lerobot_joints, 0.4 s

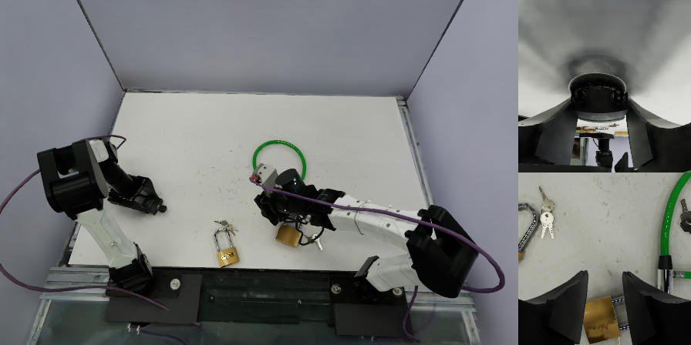R joints 51 77 40 -6 -3 -3, 212 -32 93, 42 60 -68, 82 -57 0, 38. L joints 23 110 63 -54 12 -45, 251 355 12, -10 -26 -96, 94 -34 -1, 54. Camera -188 -23 925, 53 2 -85, 3 -100 -1
{"right_j1.pos": 50.8, "right_j2.pos": 76.8, "right_j3.pos": 39.9, "right_j4.pos": -6.4, "right_j5.pos": -3.1, "right_j6.pos": -2.7, "right_grip.pos": 42, "left_j1.pos": 23.3, "left_j2.pos": 110.1, "left_j3.pos": 62.7, "left_j4.pos": -54.4, "left_j5.pos": 11.6, "left_j6.pos": -45.1, "left_grip.pos": 61}

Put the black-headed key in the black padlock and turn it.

{"right_j1.pos": 50.8, "right_j2.pos": 76.9, "right_j3.pos": 39.9, "right_j4.pos": -6.4, "right_j5.pos": -3.1, "right_j6.pos": -2.7, "right_grip.pos": 43, "left_j1.pos": 23.3, "left_j2.pos": 109.3, "left_j3.pos": 63.0, "left_j4.pos": -55.1, "left_j5.pos": 11.6, "left_j6.pos": -45.1, "left_grip.pos": 85}
